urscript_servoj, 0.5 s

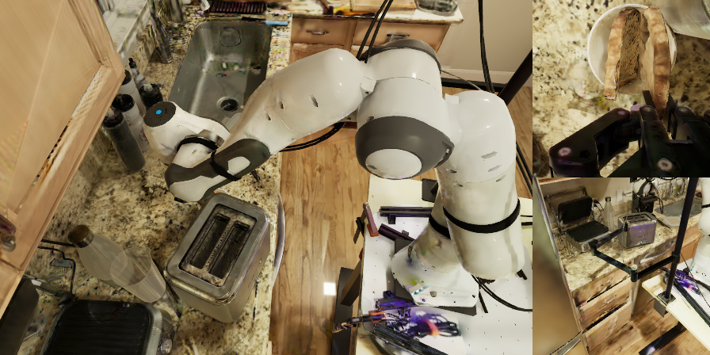R joints 7 28 -11 -106 1 133 3, 639 -44 126, -2 -7 -100, 11 99 -8, 13. Camera 328 399 934, 13 -56 -82, -97 -23 0
servoj([0.1208, 0.4831, -0.1846, -1.8425, 0.0147, 2.3296, 0.0529])
rq_move(217)

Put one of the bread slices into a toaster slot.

servoj([0.2018, 0.2811, -0.2589, -1.7451, -0.0708, 2.0559, 0.4752])
rq_move(216)
